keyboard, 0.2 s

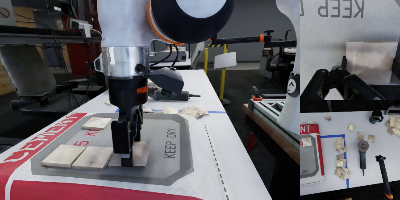R -51 220 315, -3 100 -4, -13 -4 -99, 74. Camera 310, -2 31 95, 100 6 0

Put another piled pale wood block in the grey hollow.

> w1 x27
